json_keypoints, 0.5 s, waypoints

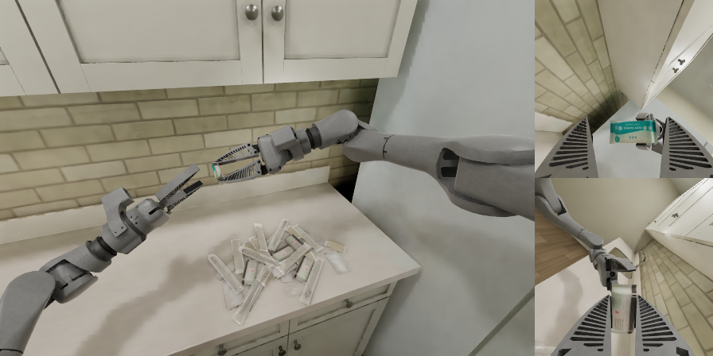R 549 149 380, -19 94 -29, 63 34 70, 39. L 552 217 361, 64 -69 34, -64 -22 74, 119. Base. Camera 54 22 651, 86 1 -51, 1 -100 -1
{"right": {"points": [571.0, 36.0, 415.0, 530.1, 138.8, 359.9, 567.4, 158.7, 401.1]}, "left": {"points": [475.3, 300.2, 319.9, 507.2, 201.8, 412.1, 595.9, 232.6, 310.0]}, "base": [0.0, 0.0, 0.000]}

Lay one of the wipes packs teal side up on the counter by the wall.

{"right": {"points": [566.7, 60.7, 433.0, 527.0, 169.0, 390.1, 563.4, 183.6, 427.4]}, "left": {"points": [490.4, 279.6, 343.6, 514.8, 186.9, 443.8, 608.8, 207.5, 343.8]}, "base": [-0.1, 0.1, 0.000]}
